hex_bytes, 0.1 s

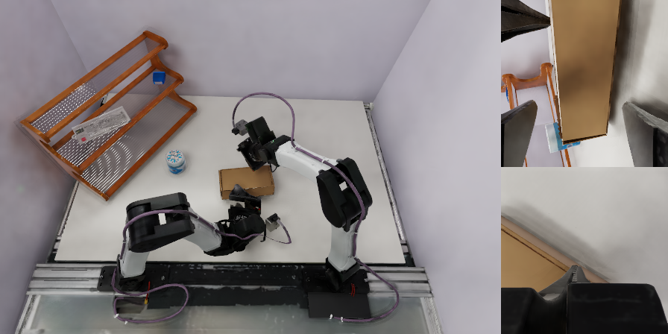R 39 902 564, -37 82 44, 74 -2 67, 0. L 5 919 441, 22 33 92, 5 94 -35, 82. Camera 969, 4 85 52, 100 -5 0

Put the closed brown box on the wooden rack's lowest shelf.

800800800800800800FFF8008008008008008000F4
